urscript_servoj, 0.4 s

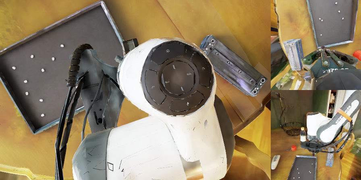R joints 8 29 6 -119 -8 147 93, 559 136 70, -3 -2 -100, 96 27 -3, 5. Camera 583 223 681, -9 -15 -98, 2 -99 15
servoj([0.1319, 0.5017, 0.1068, -2.0835, -0.1368, 2.5614, 1.6239])
rq_move(241)

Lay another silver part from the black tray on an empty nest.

servoj([-0.0007, 0.1993, 0.1168, -2.4731, -0.0730, 2.6793, 1.4361])
rq_move(255)
